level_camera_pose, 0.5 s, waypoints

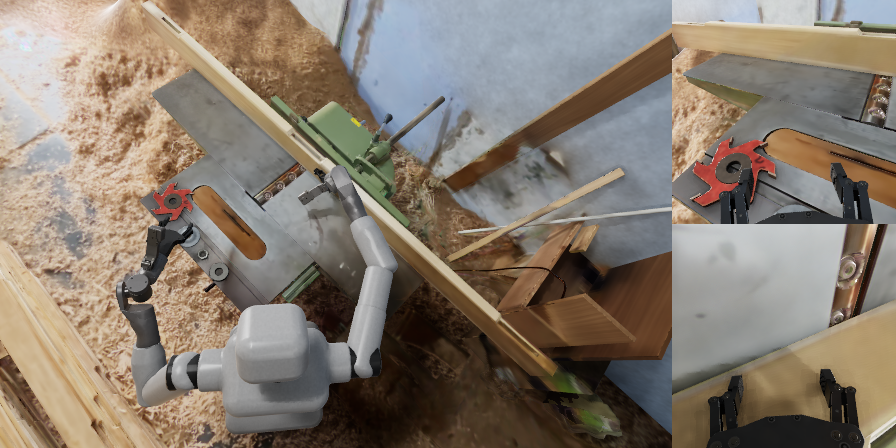R 150 1277 703, -12 88 47, -66 -43 62, 72. L -346 1180 445, 22 26 94, 97 1 -23, 72. Camera 1329, 15 92 37, 99 -16 0
R538819426488588547434457562072 L413795361522526594597501477072

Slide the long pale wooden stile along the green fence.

R546819430492587548436458565072
